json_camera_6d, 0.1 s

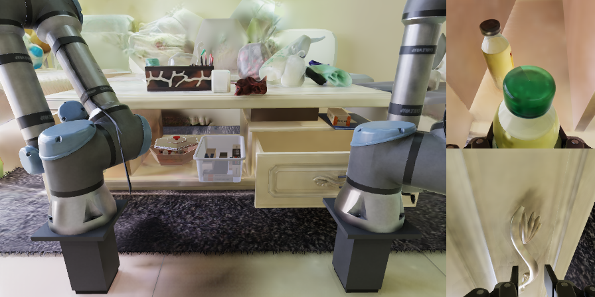R 382 107 844, -56 16 81, 1 98 -19, 30. L -492 7 1055, -18 37 91, 98 4 17, 55. Camera 493, -1 -94 -33
{"right": {"position": [0.382, 0.107, 0.844], "rotation": [0.828, 0.103, 0.551, 0.006, 0.981, -0.192], "gripper": 0.030}, "left": {"position": [-0.492, 0.007, 1.055], "rotation": [-0.028, -0.930, 0.367, 0.984, 0.039, 0.175], "gripper": 0.055}}

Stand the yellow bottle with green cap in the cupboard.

{"right": {"position": [0.382, 0.106, 0.843], "rotation": [0.829, 0.102, 0.550, 0.007, 0.981, -0.193], "gripper": 0.029}, "left": {"position": [-0.503, 0.012, 1.053], "rotation": [-0.037, -0.934, 0.354, 0.983, 0.029, 0.180], "gripper": 0.015}}
